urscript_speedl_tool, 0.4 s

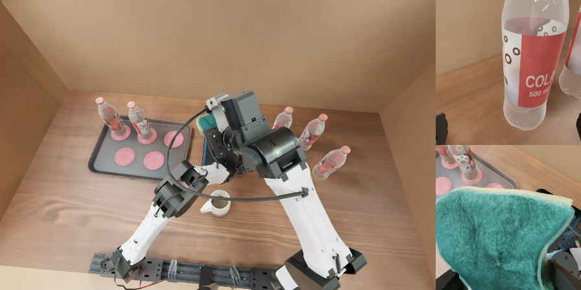R 10 507 314, -36 73 58, 85 0 52, 55. L 203 796 473, 69 16 70, 72 -1 -70, 97. Camera 895, 2 88 48, 100 -2 0

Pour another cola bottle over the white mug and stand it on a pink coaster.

speedl(in_tool([0.000, 0.000, 0.000, 0.00, 0.00, 0.00]), a=5) # right
rq_move(178) # right
speedl(in_tool([-0.008, 0.010, 0.024, -0.01, 0.03, 0.00]), a=5) # left
rq_move(0) # left
